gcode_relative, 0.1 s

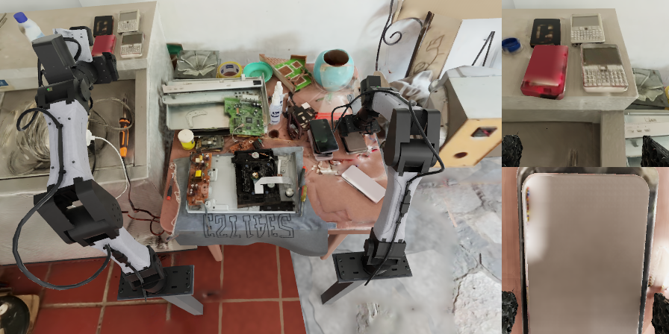R 459 -362 31, 25 2 -97, 7 -100 0, 85. L 494 398 381, 93 -1 -36, -1 -100 1, 75. Camera -189 33 895, 53 -2 -85, -7 -100 -2

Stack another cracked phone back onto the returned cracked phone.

T1 G91 G1 X0.7 Y0.5 Z-1.0 A-0.1 B0.0 C0.0 S85.4
T2 G91 G1 X0.0 Y0.0 Z0.0 A0.0 B0.0 C0.0 S75.9
